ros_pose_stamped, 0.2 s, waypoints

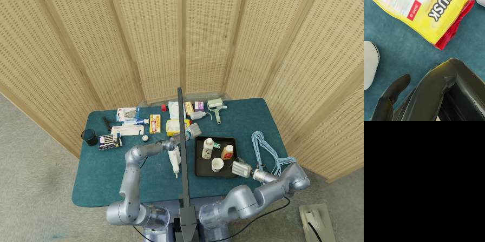R 297 -347 89, 37 -13 -92, 33 94 0, 44, tips -12 92 131, -21 131 149, -25 78 87, -35 84 69, -49 88 54. L 512 -77 95, 18 7 -98, 55 -83 4, 43, tips -13 81 136, -2 117 159, 12 71 98, 28 78 86, 43 81 74. Camera -142 5 1336, 53 -1 -85, -6 -100 -2
right_pose: {position: {x: 0.2973, y: -0.3474, z: 0.0885}, orientation: {x: 0.165, y: 0.965, z: -0.032, w: 0.199}}
right_gripper: {position: 0.0437}
right_thumb: {thumb_x: -0.0121, thumb_y: 0.0919, thumb_z: 0.1314}
right_index: {index_x: -0.0210, index_y: 0.1307, index_z: 0.1491}
right_middle: {middle_x: -0.0252, middle_y: 0.0784, middle_z: 0.0867}
right_ring: {ring_x: -0.0353, ring_y: 0.0840, ring_z: 0.0688}
right_little: {little_x: -0.0487, little_y: 0.0878, little_z: 0.0542}
left_pose: {position: {x: 0.5119, y: -0.0766, z: 0.0946}, orientation: {x: -0.952, y: -0.290, z: -0.098, w: 0.007}}
left_gripper: {position: 0.0431}
left_thumb: {thumb_x: -0.0127, thumb_y: 0.0812, thumb_z: 0.1363}
left_index: {index_x: -0.0024, index_y: 0.1174, index_z: 0.1593}
left_middle: {middle_x: 0.0124, middle_y: 0.0708, middle_z: 0.0985}
left_ring: {ring_x: 0.0283, ring_y: 0.0778, ring_z: 0.0858}
left_little: {little_x: 0.0427, little_y: 0.0812, little_z: 0.0739}

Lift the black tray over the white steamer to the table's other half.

right_pose: {position: {x: 0.2964, y: -0.3479, z: 0.0861}, orientation: {x: 0.154, y: 0.966, z: -0.043, w: 0.202}}
right_gripper: {position: 0.0405}
right_thumb: {thumb_x: -0.0122, thumb_y: 0.0914, thumb_z: 0.1321}
right_index: {index_x: -0.0209, index_y: 0.1315, index_z: 0.1493}
left_pose: {position: {x: 0.5110, y: -0.0798, z: 0.0853}, orientation: {x: -0.955, y: -0.280, z: -0.096, w: 0.016}}
left_gripper: {position: 0.0403}
left_thumb: {thumb_x: -0.0127, thumb_y: 0.0805, thumb_z: 0.1372}
